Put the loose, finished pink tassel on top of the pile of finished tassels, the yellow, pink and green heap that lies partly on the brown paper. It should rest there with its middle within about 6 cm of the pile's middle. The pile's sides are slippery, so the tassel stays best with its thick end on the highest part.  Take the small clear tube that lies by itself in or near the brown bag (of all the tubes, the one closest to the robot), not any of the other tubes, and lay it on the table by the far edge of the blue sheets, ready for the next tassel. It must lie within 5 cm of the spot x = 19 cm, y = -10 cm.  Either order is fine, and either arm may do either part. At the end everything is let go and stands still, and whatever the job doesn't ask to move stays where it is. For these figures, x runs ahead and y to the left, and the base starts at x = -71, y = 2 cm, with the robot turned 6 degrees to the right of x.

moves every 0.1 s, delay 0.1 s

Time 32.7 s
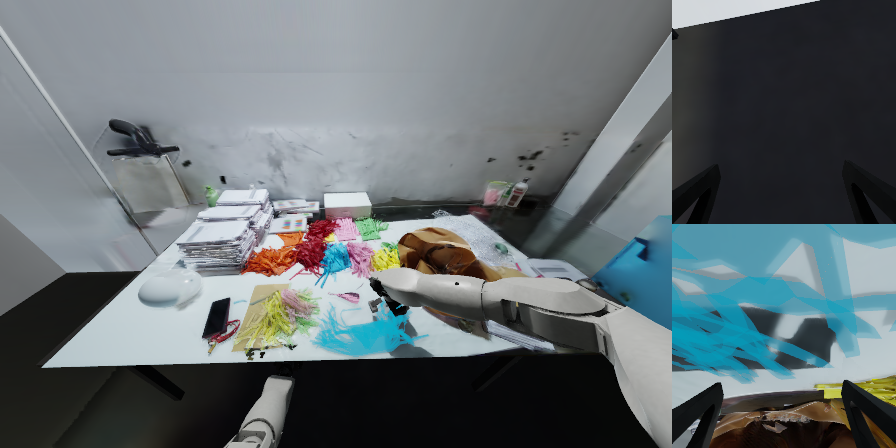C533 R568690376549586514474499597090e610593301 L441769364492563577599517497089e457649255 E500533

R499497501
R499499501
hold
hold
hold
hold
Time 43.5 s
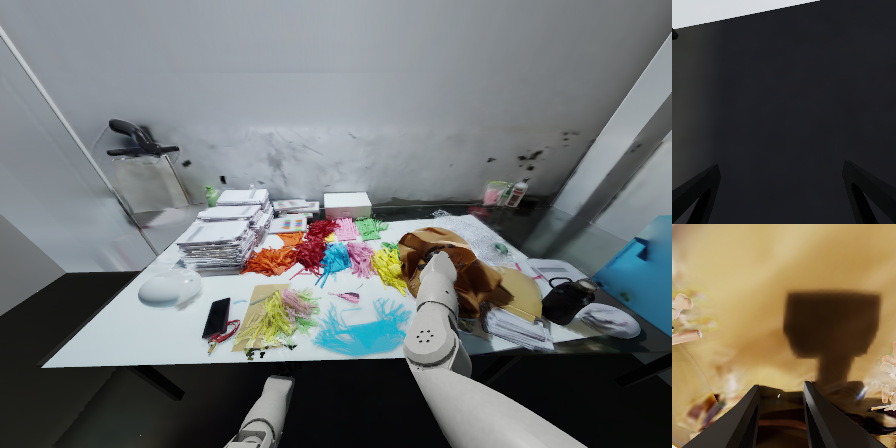C533 R609693388510599499599490511032e549611299 L441769364492563577599517497089e457649255 E500533

R500498500e502505497
R501499499
R499502497
hold
hold
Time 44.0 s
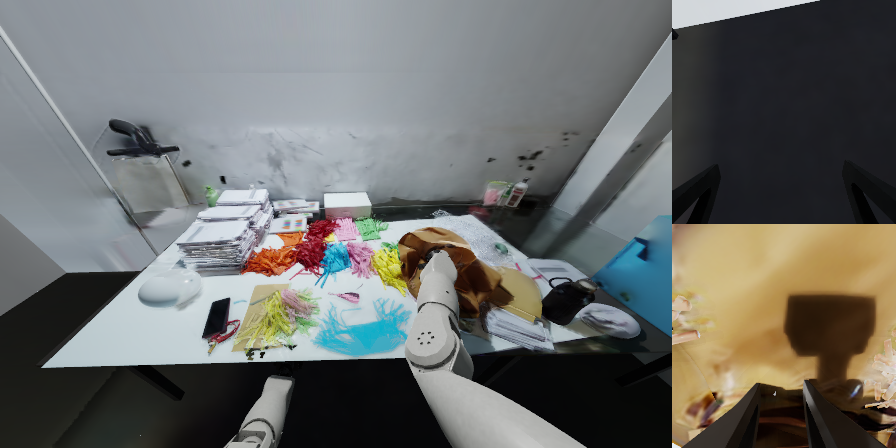C533 R610692388511599500599489511032e550612299 L441769364492563577599517497089e457649255 E500533

hold
R500498501
R500498501
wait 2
R500499501500500500495
R500501501500500500495
R501502501500500500492
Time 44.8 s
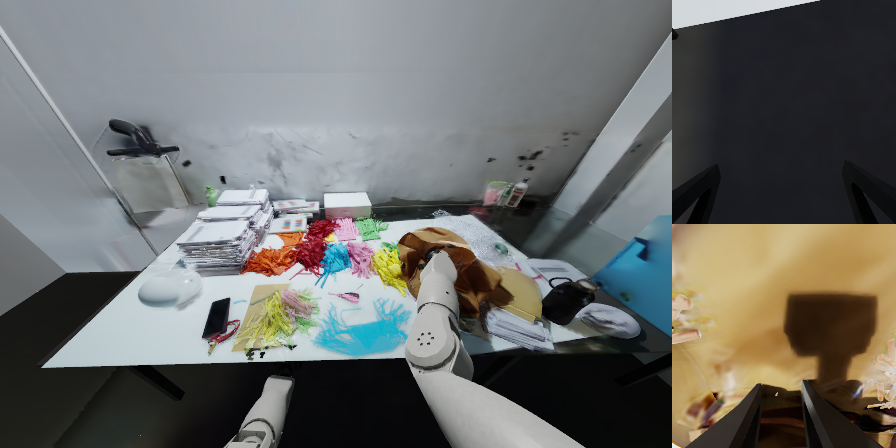C533 R609693388511599500599490511027e550612299 L441769364492563577599517497089e457649255 E500533

R501502501500500500492
R501501501500500500494
hold
hold
hold
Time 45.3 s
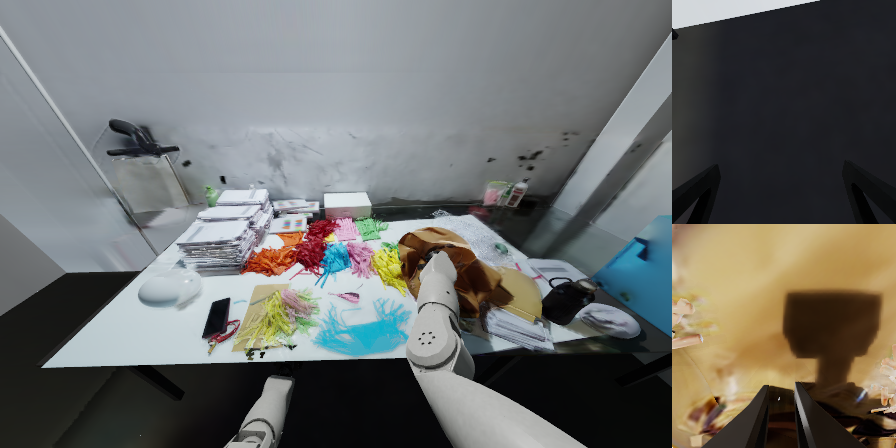C533 R609693389511599500599489511019e550612299 L441769364492563577599517497089e457649255 E500533

hold
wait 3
R500500500
hold
hold
hold
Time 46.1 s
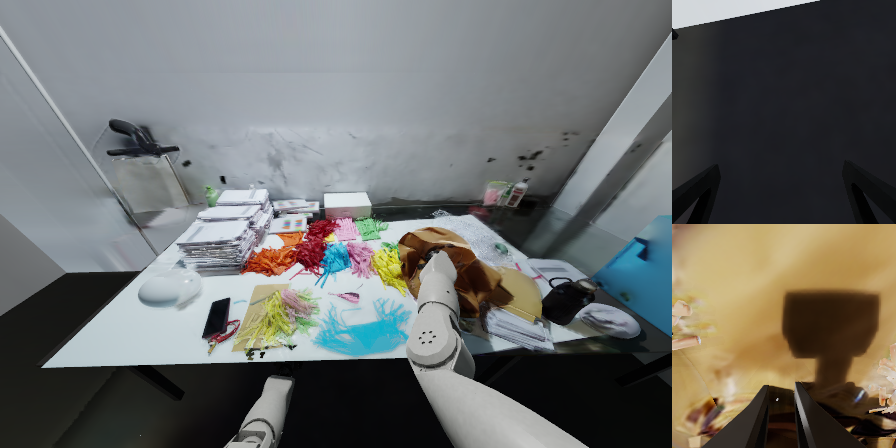C533 R609693389511599500599489511019e551611299 L441769364492563577599517497089e457649255 E500533

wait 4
R500500500500500500495
R500501500500500500495
R500501500500500500494
hold
R501501499500500500495
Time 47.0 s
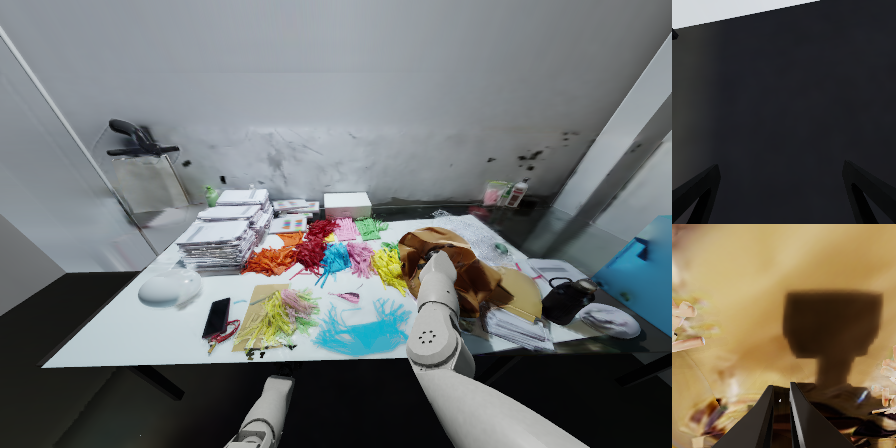C533 R609693389511599500599489510010e551611299 L441769364492563577599517497089e457649255 E500533

R501501499500500500495
R502501498500500500495
R502501498
R502501498
hold
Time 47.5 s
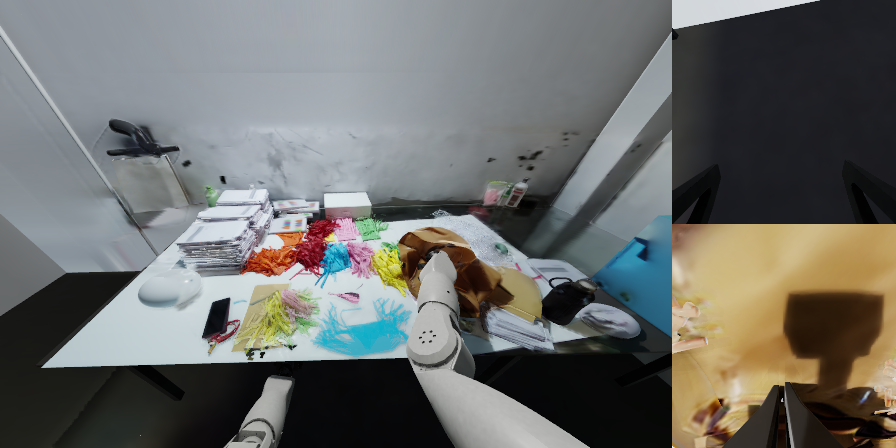C533 R609694389510599500599490510005e551611299 L441769364492563577599517497089e457649255 E500533

R501501499499500499506
hold
R500500500500500500500
R500500500
hold
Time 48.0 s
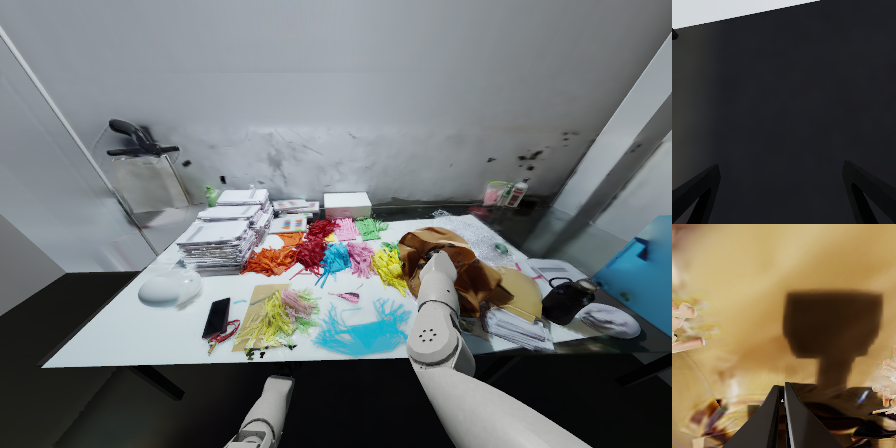C533 R609694390510599500599490510005e551611300 L441769364492563577599517497089e457649255 E500533

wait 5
R500498500
R500496500
R500493500
R500491500
R498492502
R496491503
R495489503
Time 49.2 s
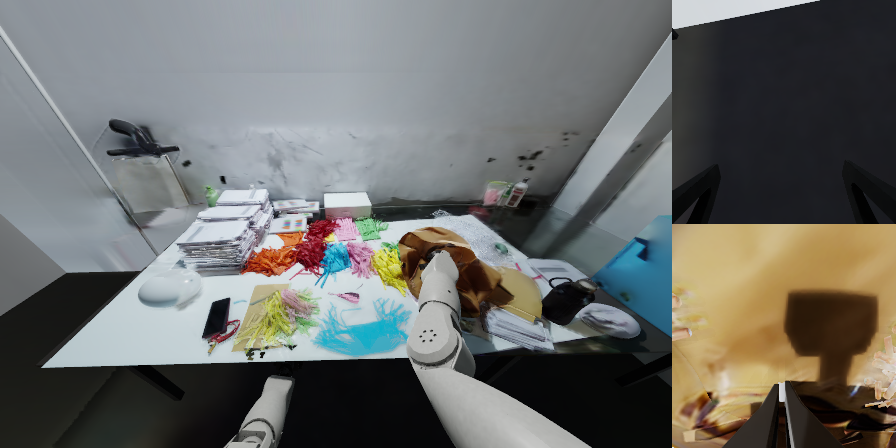C533 R611693388511599499599489510005e551611299 L441769364492563577599517497089e457649255 E500533

R496489503
R493490504
R490490504
R491489505
R490489504
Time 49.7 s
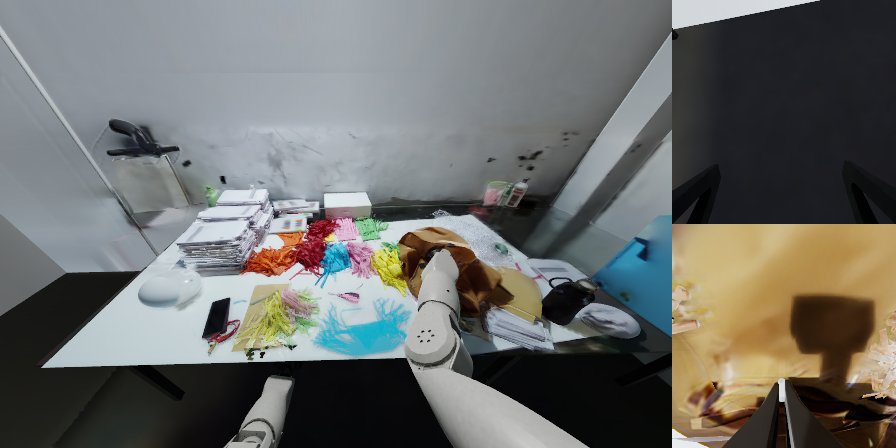C533 R610690388511599499599490510005e549611299 L441769364492563577599517497089e457649255 E500533

R490489504
R491489505
R489491504
R491492504
R494493504
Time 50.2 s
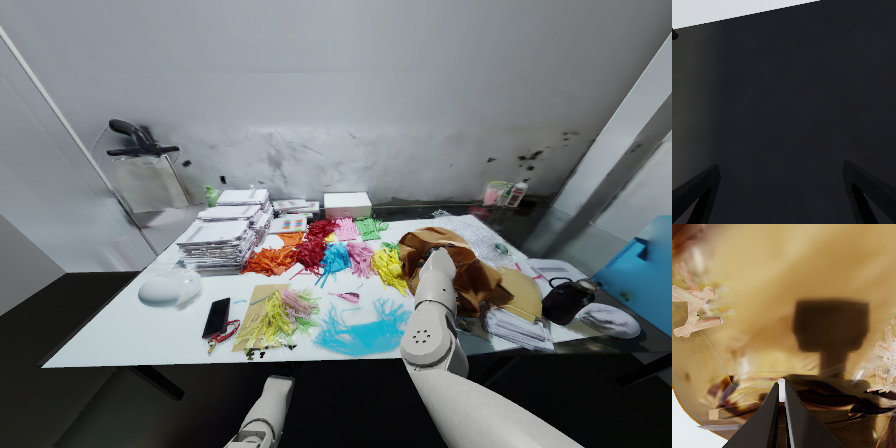C533 R608689388511599499599489510005e547610299 L441769364492563577599517497089e457649255 E500533

R496493504
R497493503
R497494503
R497496502
R497497502
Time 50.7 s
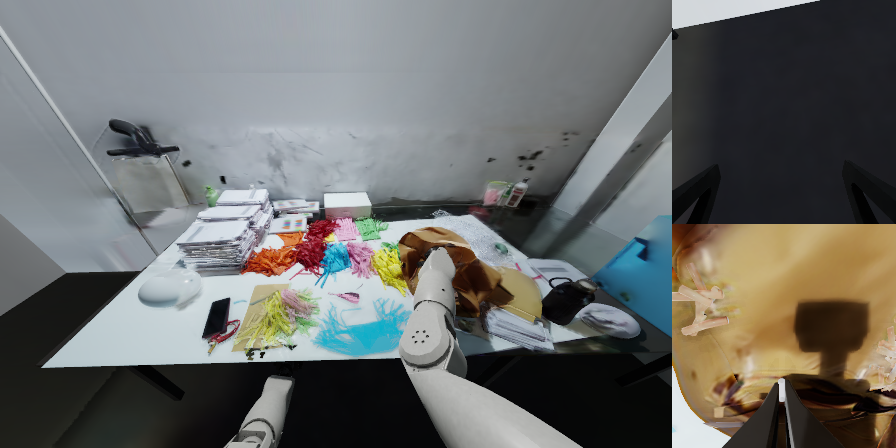C533 R607689388511599499599490510005e546610299 L441769364492563577599517497089e457649255 E500533

R498498501
hold
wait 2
R500497501500495499500
R500495501500490499500
R499493502500484500500
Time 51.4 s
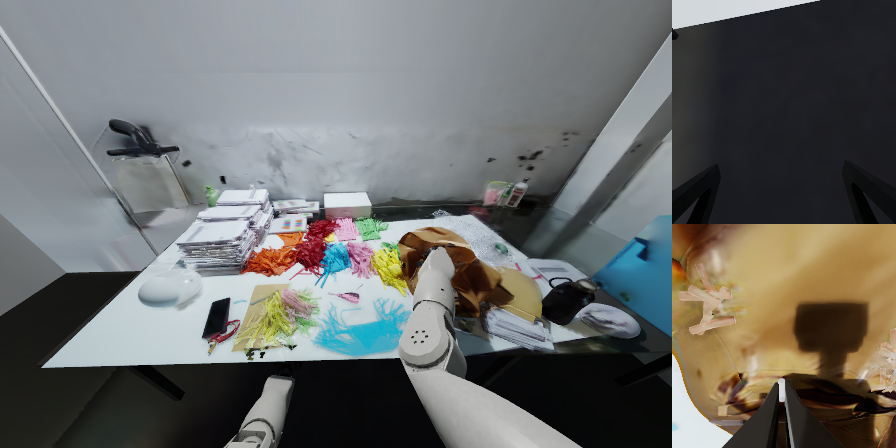C533 R606687389511599500598489516005e546611298 L441769364492563577599517497089e457649255 E500533

R499492502500482500500e510519488
R500494501499482500500e515524485
R504498496498481499500
R512499493498483499500
R507494497500482499500e515517489
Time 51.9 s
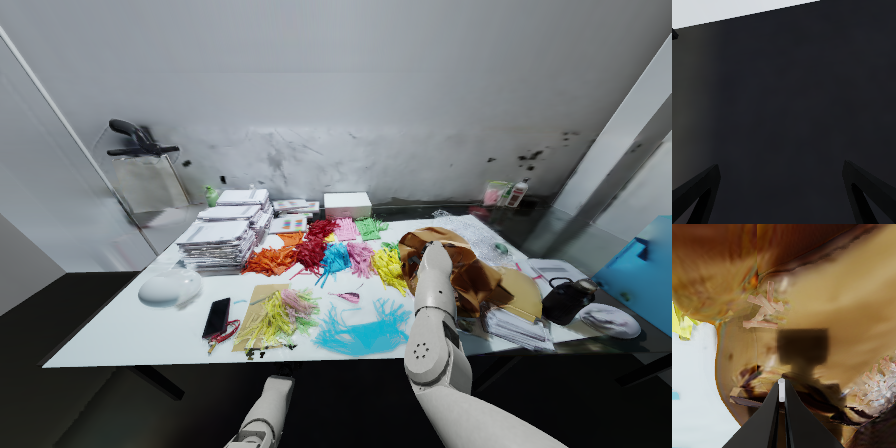C533 R603683392509600503589491545005e549616295 L441769364492563577599517497089e457649255 E500533

R500490501500481500500e518518488
R504492499499482499500
R506493497499483500500
R501490498500483502500e514509493
R492481499500483505500e513508494
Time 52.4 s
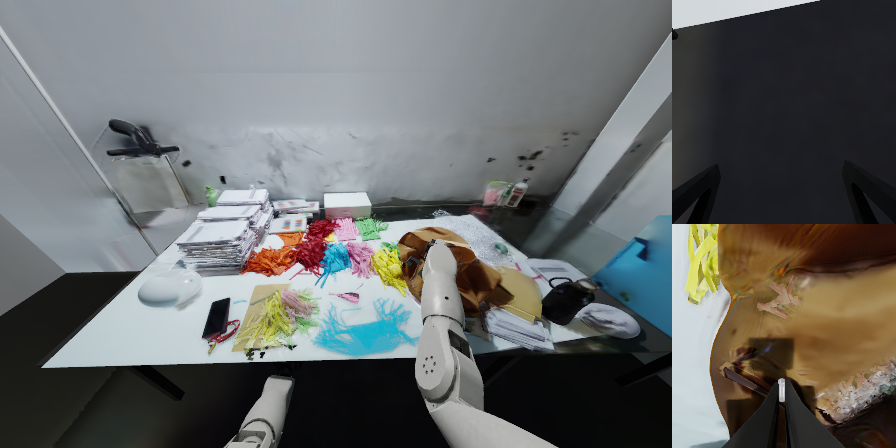C533 R602678392506600505569492572005e553622291 L441769364492563577599517497089e457649255 E500533

R492475498499484507500
R493473498499486507500
R490472500500486507500
R493483501501492504500e506500500
R499490503e507501499
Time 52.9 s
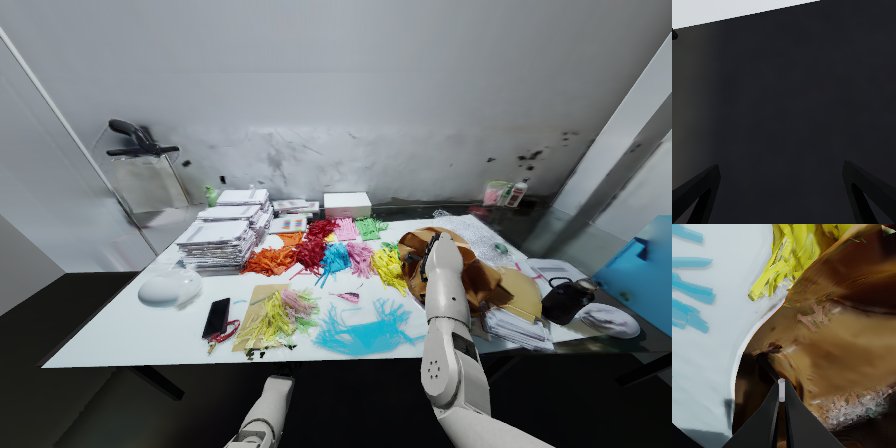C533 R595668391492600504547501588005e556623290 L441769364492563577599517497089e457649255 E500533

R504498500
R505500499
R504499499
R503499499
hold
